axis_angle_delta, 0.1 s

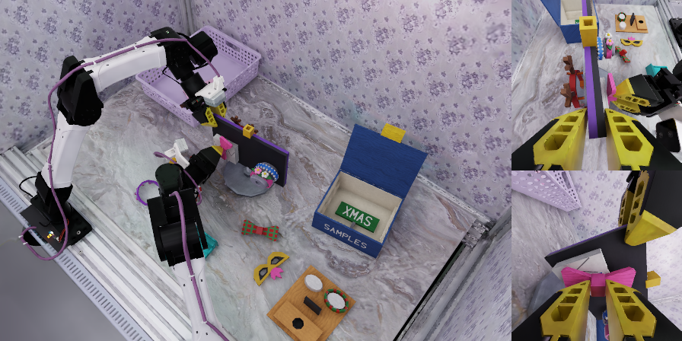R 383 71 113, 100 6 0, 2 -34 94, 17. L 427 112 174, 0 -70 -71, -100 -3 3, 19. Camera -68 -481 1057, 42 38 -82, 67 -74 -1

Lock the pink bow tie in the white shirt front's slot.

right position: 1.4 -0.4 -1.1; rotation: 1.00 -0.01 -0.06 7.7; gripper: 0.0
left position: -0.9 -0.6 0.2; rotation: -0.49 0.81 -0.32 2.8; gripper: 1.8
